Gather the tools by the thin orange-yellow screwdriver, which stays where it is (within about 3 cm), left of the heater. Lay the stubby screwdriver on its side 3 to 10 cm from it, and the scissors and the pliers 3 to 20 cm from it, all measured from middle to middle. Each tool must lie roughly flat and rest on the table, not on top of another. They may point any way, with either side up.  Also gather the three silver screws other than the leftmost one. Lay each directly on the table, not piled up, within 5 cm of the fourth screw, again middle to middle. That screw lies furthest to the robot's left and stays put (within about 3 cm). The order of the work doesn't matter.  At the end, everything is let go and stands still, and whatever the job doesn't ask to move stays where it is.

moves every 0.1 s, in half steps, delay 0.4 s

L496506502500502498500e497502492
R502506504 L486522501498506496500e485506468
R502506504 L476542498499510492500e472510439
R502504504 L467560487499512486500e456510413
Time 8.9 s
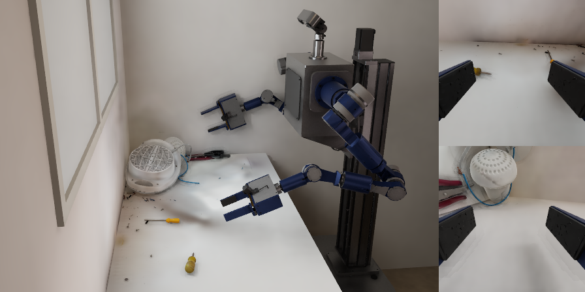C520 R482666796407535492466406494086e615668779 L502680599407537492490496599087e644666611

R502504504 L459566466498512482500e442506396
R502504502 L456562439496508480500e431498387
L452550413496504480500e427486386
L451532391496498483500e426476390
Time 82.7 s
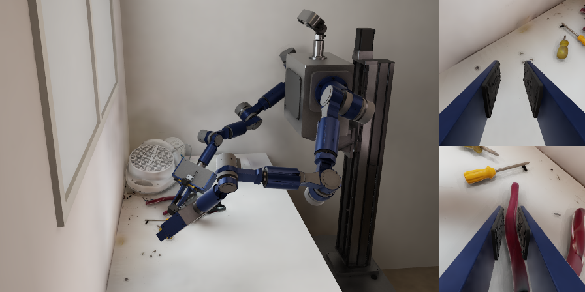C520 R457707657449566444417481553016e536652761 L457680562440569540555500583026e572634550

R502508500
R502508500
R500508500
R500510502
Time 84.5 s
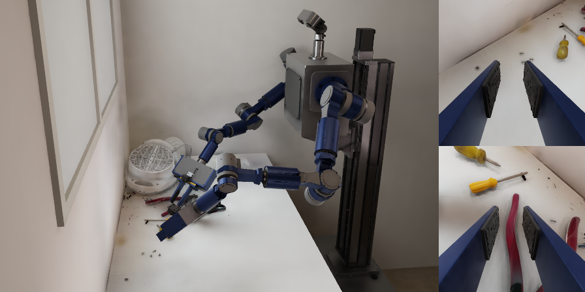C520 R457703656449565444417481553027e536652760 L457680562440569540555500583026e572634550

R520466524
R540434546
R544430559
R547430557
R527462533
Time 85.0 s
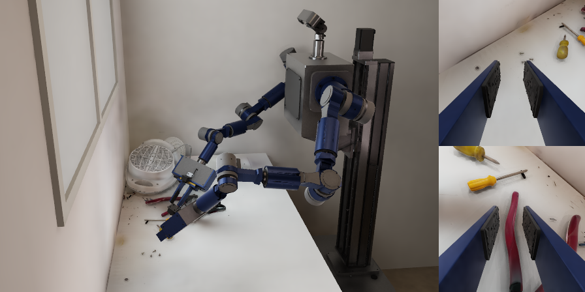C520 R458701657449565444417481553027e537653762 L457680562440569540555500583026e572634550

R505492511
hold
hold
hold
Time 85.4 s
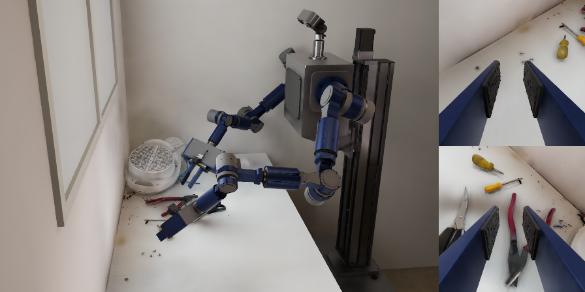C520 R467687667449565443417481553027e539659771 L457680562440569540555500583026e572634550

hold
hold
hold
hold
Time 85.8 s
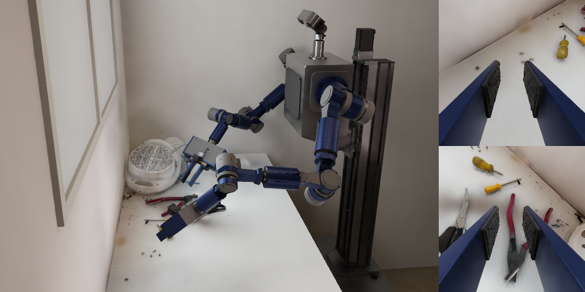C520 R467687667449565443417481553027e539660772 L457680562440569540555500583026e572634550

hold
hold
hold
hold
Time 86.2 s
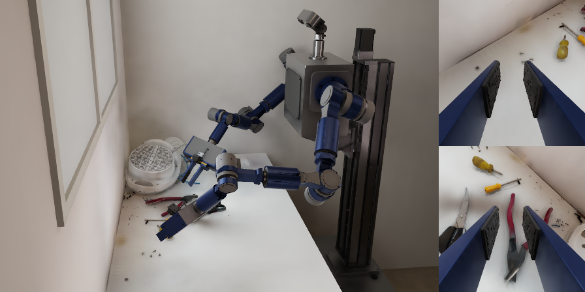C520 R467687667449565444417481553027e539660772 L457680562440569540555500583027e572634550

hold
hold
hold
hold
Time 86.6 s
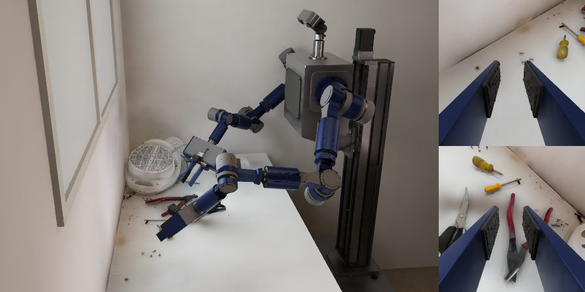C520 R467687667449565444417481553027e539660772 L457680562440569540555500583027e572634550

done
